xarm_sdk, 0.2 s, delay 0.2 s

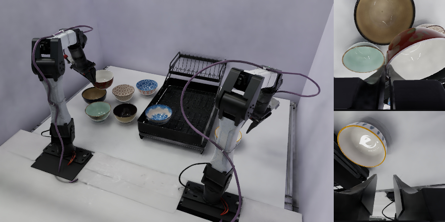R 288 -364 128, 14 12 -98, -45 -88 -17, 30. L 332 376 160, 22 -2 -97, 92 -32 22, 5. Camera -584 -359 820, 75 29 -60, 36 -93 0
right.set_servo_cartesian([288.2, -363.7, 127.7, -170.1, -3.7, -27.8])
right.set_gripper_position(289)
left.set_servo_cartesian([332.1, 375.7, 160.2, 167.3, -3.1, 71.4])
left.set_gripper_position(48)

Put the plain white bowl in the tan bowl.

right.set_servo_cartesian([280.9, -365.3, 105.8, -170.3, 0.9, -29.1])
right.set_gripper_position(294)
left.set_servo_cartesian([307.8, 414.4, 144.6, 167.1, 0.4, 80.8])
left.set_gripper_position(0)
